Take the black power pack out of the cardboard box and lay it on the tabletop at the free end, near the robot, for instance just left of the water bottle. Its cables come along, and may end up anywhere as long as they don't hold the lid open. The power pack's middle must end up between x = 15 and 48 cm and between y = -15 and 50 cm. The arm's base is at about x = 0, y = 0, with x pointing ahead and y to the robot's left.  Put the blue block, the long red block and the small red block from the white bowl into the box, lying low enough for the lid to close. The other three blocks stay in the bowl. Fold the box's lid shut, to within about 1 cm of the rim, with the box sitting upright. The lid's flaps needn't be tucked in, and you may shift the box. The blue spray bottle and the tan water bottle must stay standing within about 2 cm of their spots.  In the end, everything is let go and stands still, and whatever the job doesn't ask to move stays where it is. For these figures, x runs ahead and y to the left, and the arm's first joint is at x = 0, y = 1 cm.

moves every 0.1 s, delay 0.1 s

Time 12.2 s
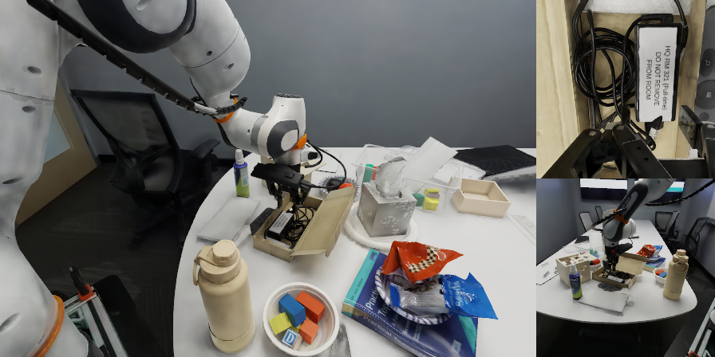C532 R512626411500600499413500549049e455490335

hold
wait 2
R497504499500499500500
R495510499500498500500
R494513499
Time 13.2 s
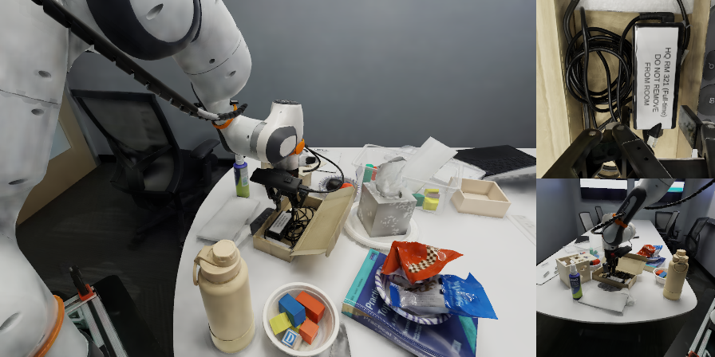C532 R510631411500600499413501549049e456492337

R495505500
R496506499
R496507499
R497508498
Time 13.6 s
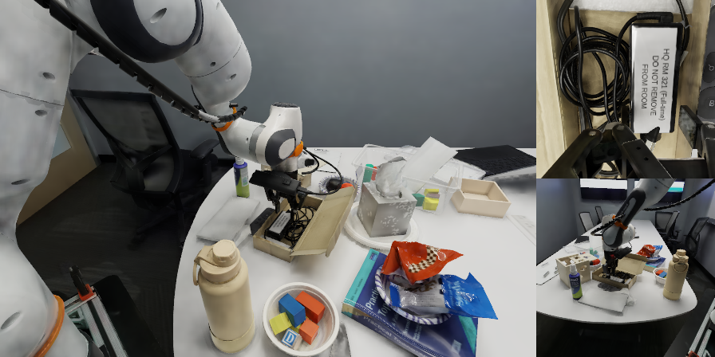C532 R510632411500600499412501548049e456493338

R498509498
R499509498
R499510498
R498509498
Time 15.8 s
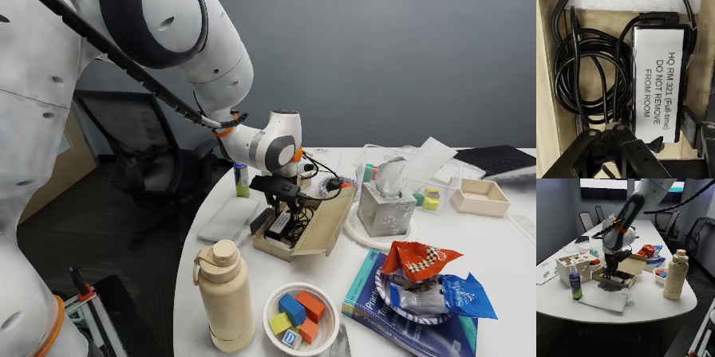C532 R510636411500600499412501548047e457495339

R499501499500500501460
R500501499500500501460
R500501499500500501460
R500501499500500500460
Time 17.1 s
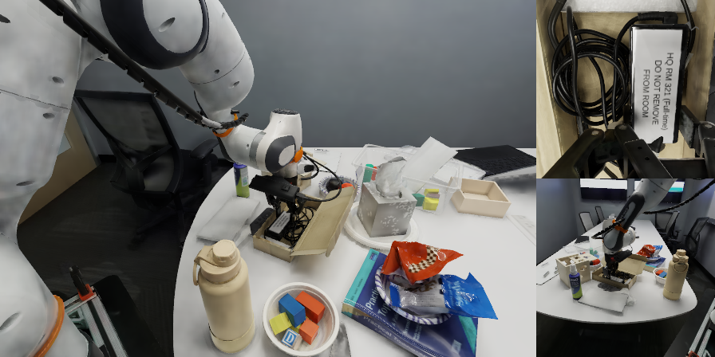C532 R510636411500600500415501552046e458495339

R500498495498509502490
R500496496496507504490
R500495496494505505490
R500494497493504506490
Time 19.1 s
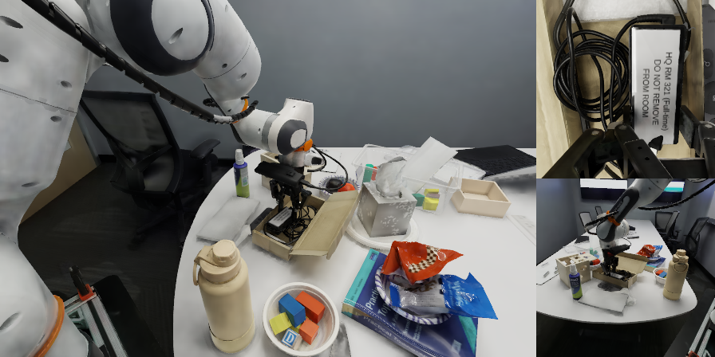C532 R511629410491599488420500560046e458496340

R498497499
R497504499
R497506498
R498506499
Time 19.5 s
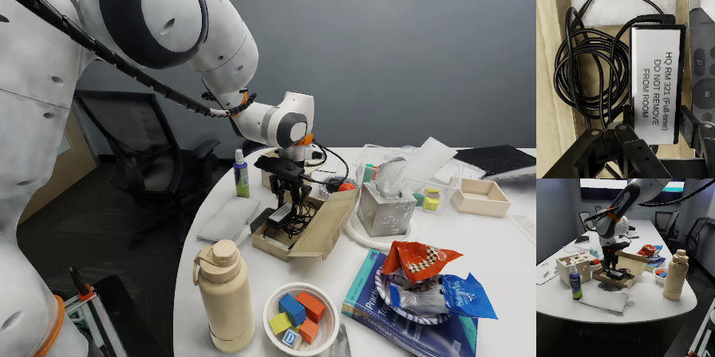C532 R511627410491599488420500560046e457495339

R500504500
R502503502
R503502502
R503502503
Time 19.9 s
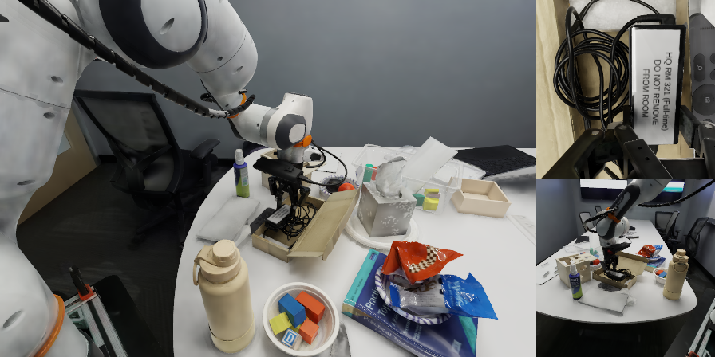C532 R510628410490599487420500560046e457495339

R502502503
R502502502
R501502502
R501502501
R501502501
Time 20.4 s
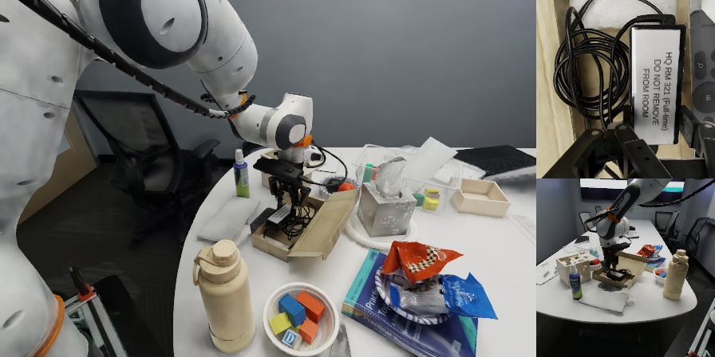C532 R510628410491599488420500560046e457495339

hold
hold
hold
hold
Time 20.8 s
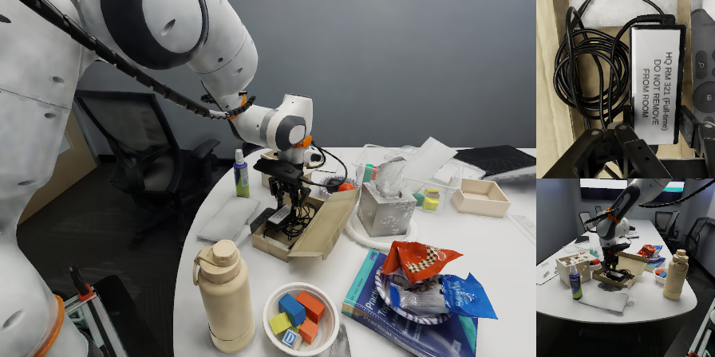C532 R511628410491599488420500560046e457495339

hold
R500486501
R500473501
R498449500500502500490
R495429497500505499490
R490413493500509499490
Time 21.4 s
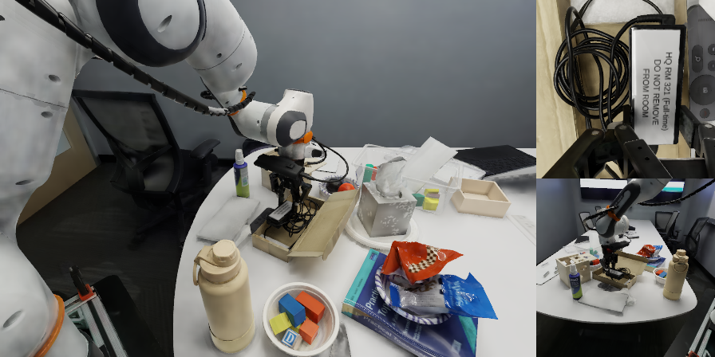C532 R512623412492599489420500560046e456493338

R489430491500508499490
R485431488500510499490
R482432485499512499490
R480427484499514499490
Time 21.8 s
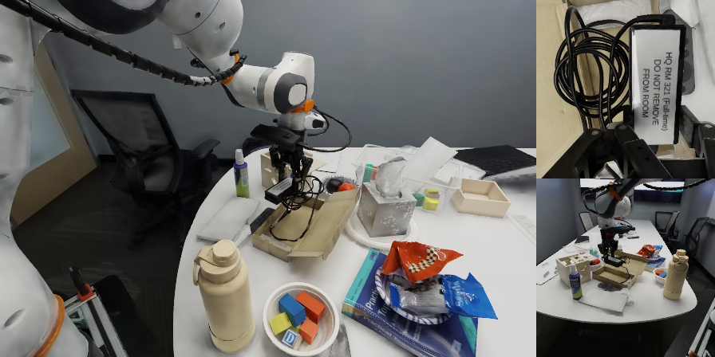C532 R511600413493600493426500567046e450484330

R479419484500515498490
R479415484501516498490
R478414483501516498490
R479416482500516498490
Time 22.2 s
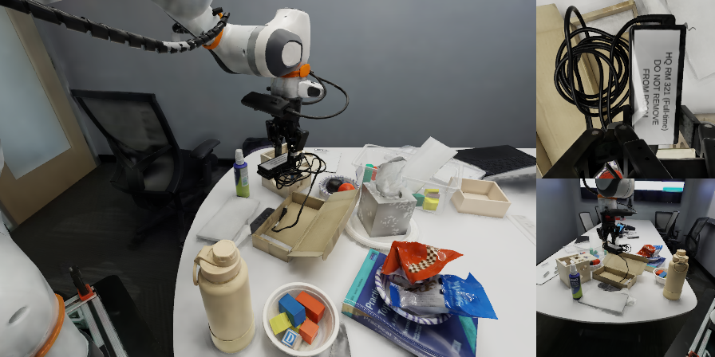C532 R508580412495600495435500576046e444477322

R479417482500517498490
R480418483500518498490
R477422480500521497490
R473425477500524497490
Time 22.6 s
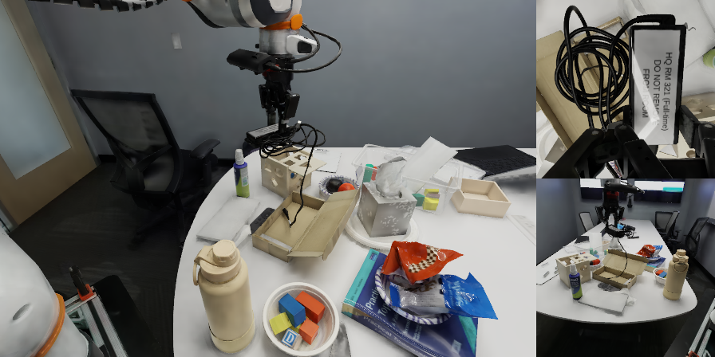C532 R503556409496600499448499585046e437472313

R469437471499526497490
R466447467498528498490
R464461463498529498490
R462472460497529498490
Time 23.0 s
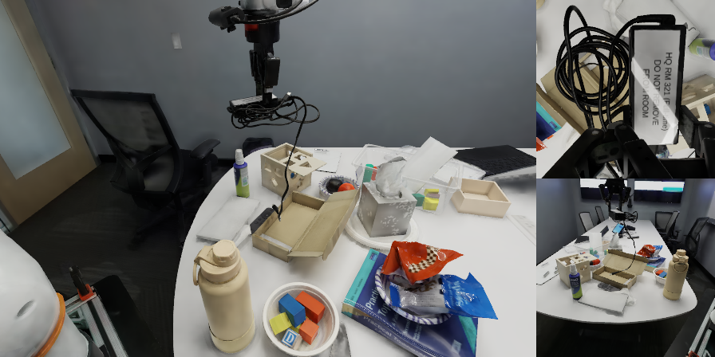C532 R494536404498600502474497597046e430468302

R471485467497521498490
R469490465497521498490
R468493463497523498490
R463495458497526498490
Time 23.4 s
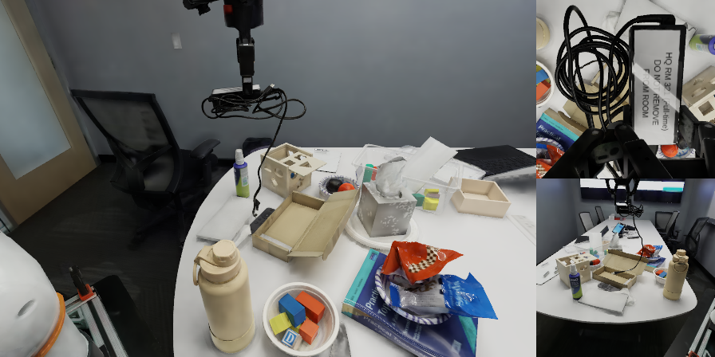C532 R487532398498600502493498600046e424467294

R459496455497528498490
R469497462497521498490
R468498461497521498490
R468500460498524498490
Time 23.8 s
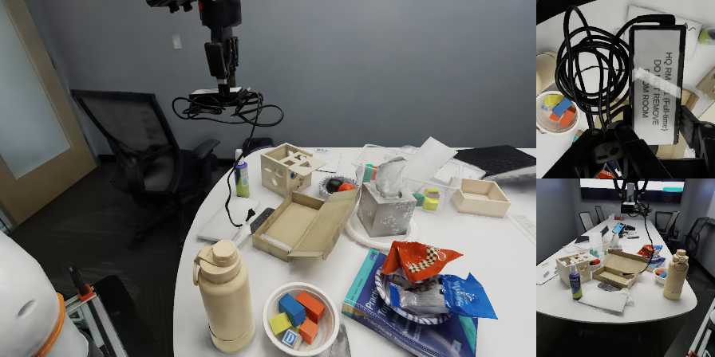C532 R477530390498600502516499599046e418467285

R475501467498519499490
R472504466498521499490
R470507463498524499490
R467515461498527500490
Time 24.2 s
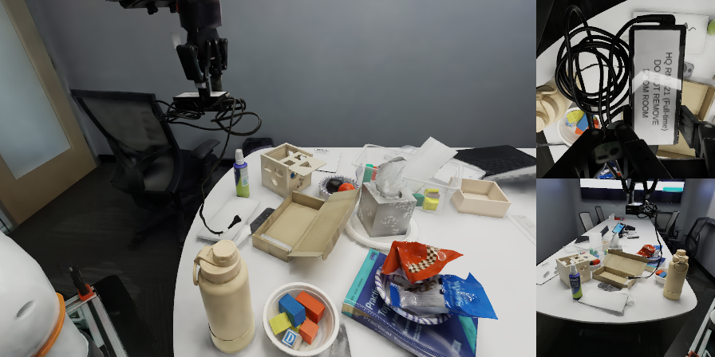C532 R469531382499600501537499593046e411468276

R466521459499529499490
R475517467499522499490
R480524471499520498490
R485531475500520498490
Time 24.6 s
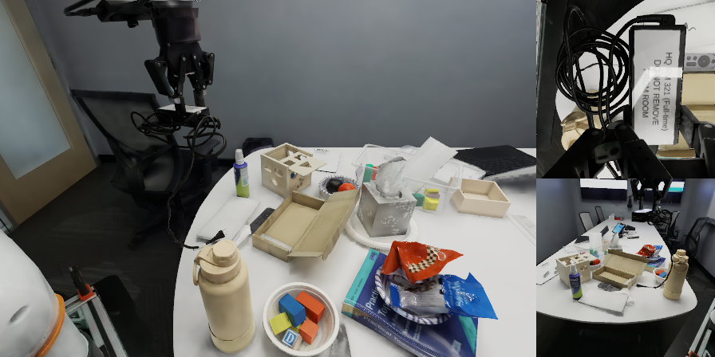C532 R460537373498600500556501583046e404471269

R487537478501520498490
R491543482501518498490
R495546485501516498490
R498548488501514498490
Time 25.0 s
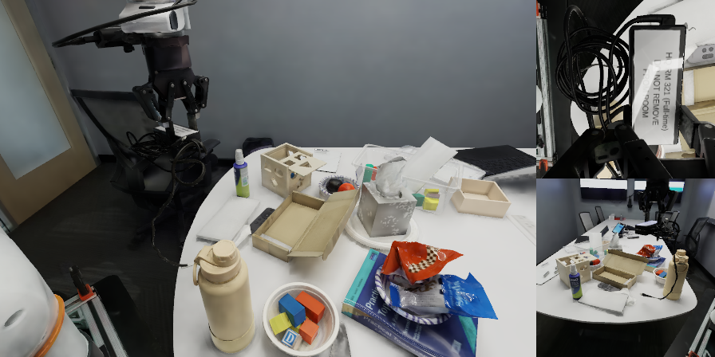C532 R456547370498600500568502574046e400473265

R500537490501511498490
R502537491501510498490
R502538493501510498490
R503543493501511498490
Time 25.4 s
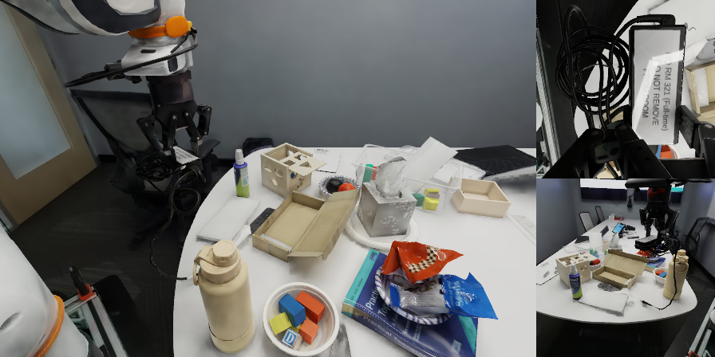C532 R456560368497600501574501567046e398474264

R502535493500509498490
R503538494500509498490
R503540496500508499490
R504545497500509499490
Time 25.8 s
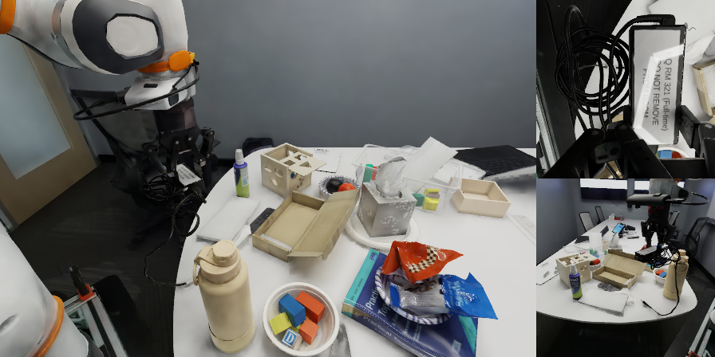C532 R456572367498600503579500561046e398473266

R503550497499507499490
R503552497498505499490
R503548498498504499490
R503548499498503500490
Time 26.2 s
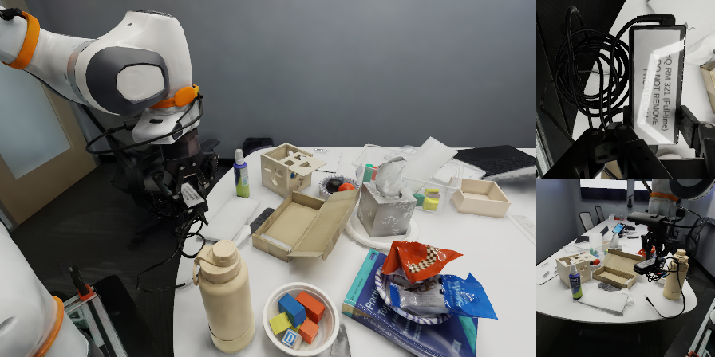C532 R456585366499600503581499558046e400472270

R503548500
R503545500
R502547499
R502549500
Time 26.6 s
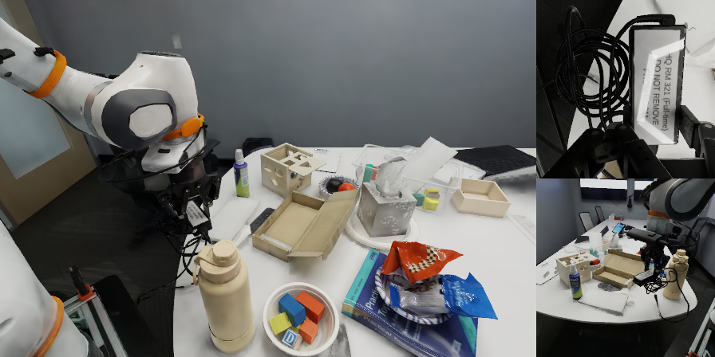C532 R456598366499600503582500558046e405469278

R502547500
R501549500
R501550500
R500548500
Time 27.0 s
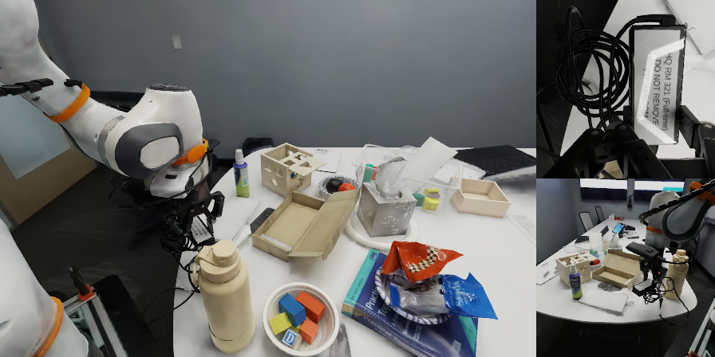C532 R456612366499600503582499557046e415467291

R500547500
R500543500
R500538501
R500529501
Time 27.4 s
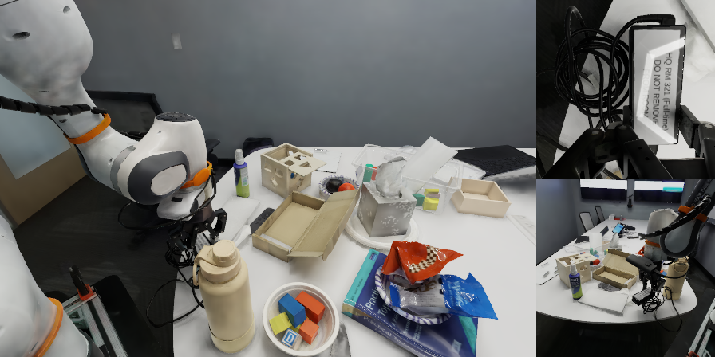C532 R456623365499600502582500557046e423467302

R500524503
R500520504
R500517504
R500513503
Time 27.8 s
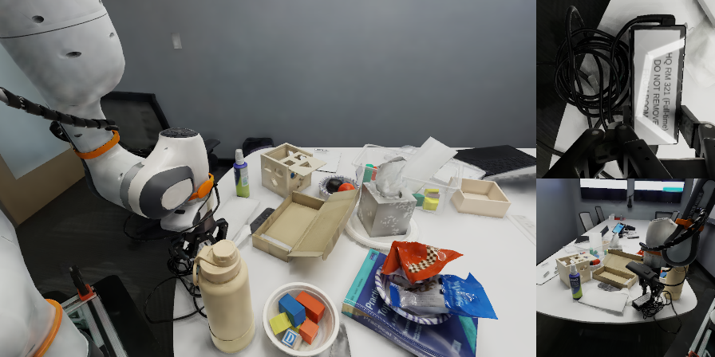C532 R456630365499600502582500557046e431469309

R501512502
R502512502
R501512502
R500513502
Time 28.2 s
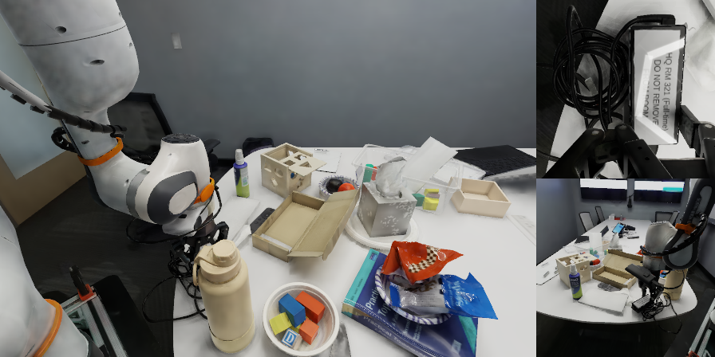C532 R456633365499600502582500557046e434471312

R499512502
R498509503
R497506503
R497503503
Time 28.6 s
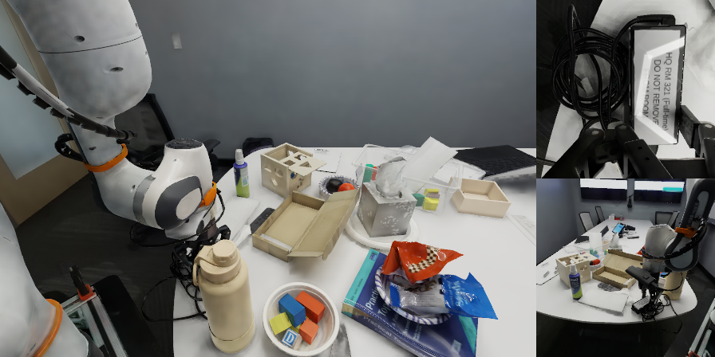C532 R457635365499600502583500556046e437472314

R497502503
R497502502
R497502502
R498502501
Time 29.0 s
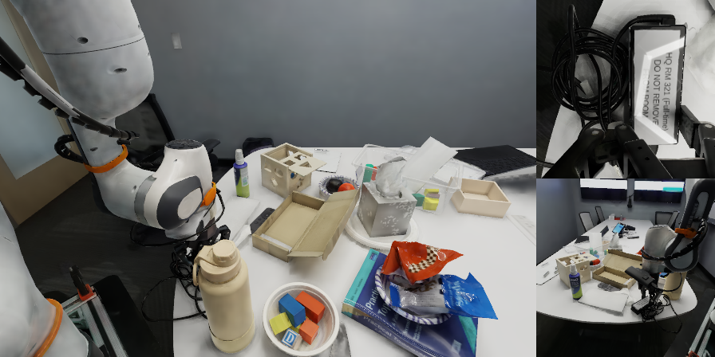C532 R457635365499600501583500556046e438472315

hold
hold
hold
R500501500500500500514
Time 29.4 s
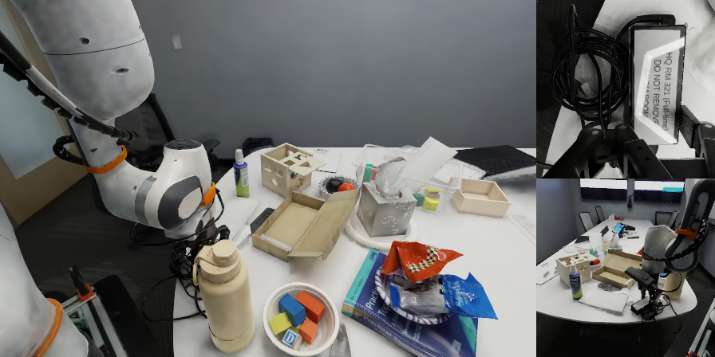C532 R456636366499600502583500556046e438472315

R500501500500500500506
R500501500500500500506
hold
hold
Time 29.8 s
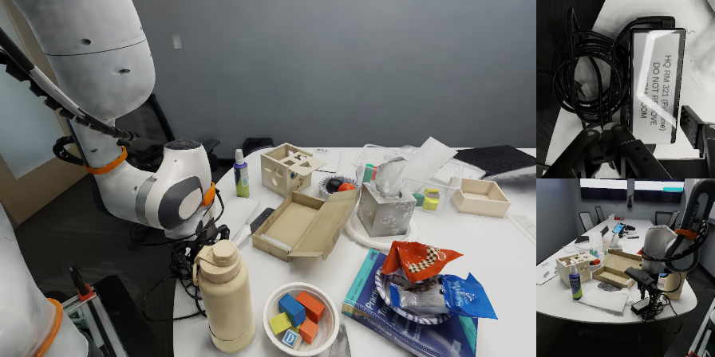C532 R456636366499600502583500556051e438473315

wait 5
R500491499
R500482499
R501474499
R503467496
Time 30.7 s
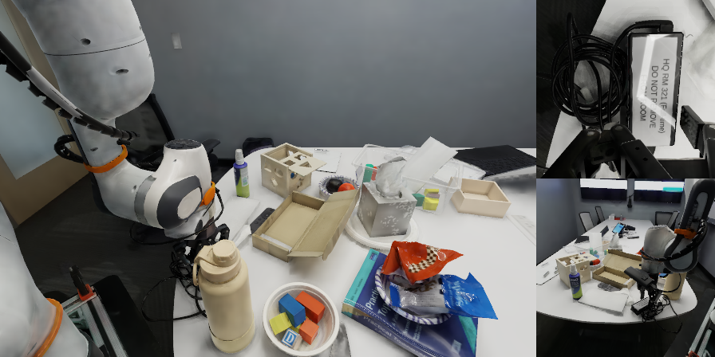C532 R456635367498600502583500556052e437472314

R509456495
R513447496
R521436496499499501500
R526429497
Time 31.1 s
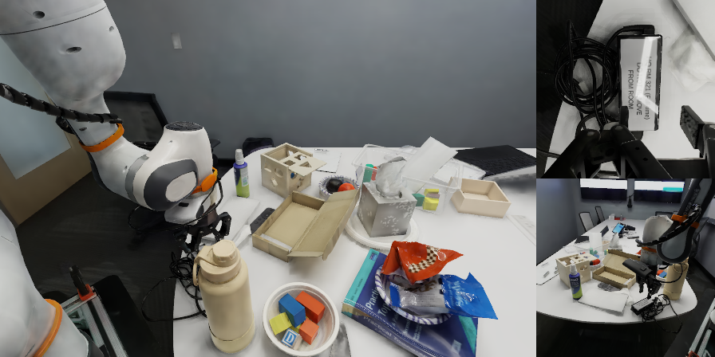C532 R459623369498600502583500555052e427468305

R533439490500499502500
R537452483
R537467477499499504500
R537480473499499505500
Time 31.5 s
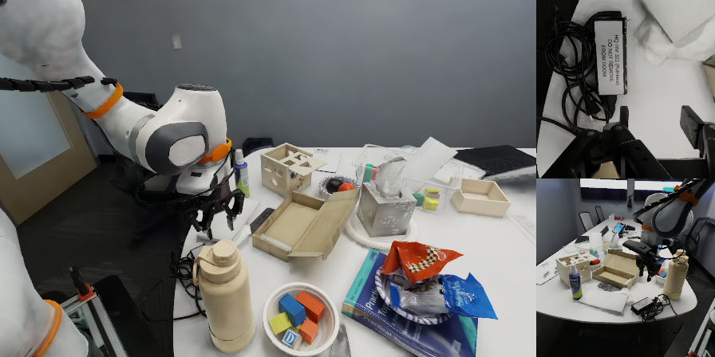C532 R471608367499600503584499555052e418467294

R538488472499499505500
R539493472499499504500
R540495472498498504500
R540496472498498504500
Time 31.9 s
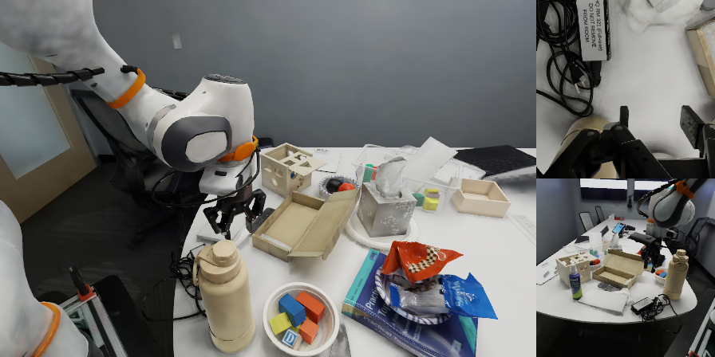C532 R481605360497600504584500554052e419466292

R540497473498498504500
R539500471498498505500
R537502469498498505500
R536504468499498505500
